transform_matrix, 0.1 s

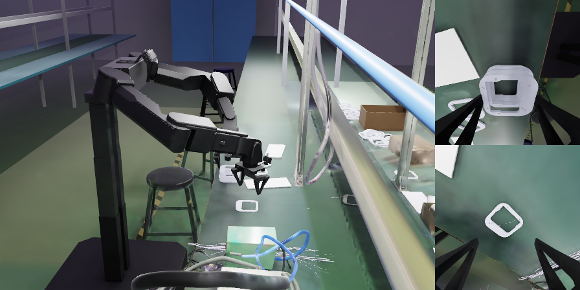R 525 -243 85, 0 0 -100, 71 -70 0, 99. L 430 15 50, 1 0 -100, -100 0 -1, 85. Camera 560 -1766 809, -10 93 -34, 99 10 0
right matrix: 0.704 0.711 0.003 0.525 0.711 -0.704 0.000 -0.243 0.002 0.002 -1.000 0.085; gripper: 0.099
left matrix: -0.002 -1.000 0.011 0.430 -1.000 0.002 0.002 0.015 -0.002 -0.011 -1.000 0.050; gripper: 0.085

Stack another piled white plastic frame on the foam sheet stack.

right matrix: 0.705 0.709 -0.006 0.523 0.709 -0.705 0.005 -0.242 -0.001 -0.008 -1.000 0.083; gripper: 0.100
left matrix: 0.003 -1.000 0.011 0.429 -1.000 -0.003 0.001 0.015 -0.001 -0.011 -1.000 0.045; gripper: 0.078
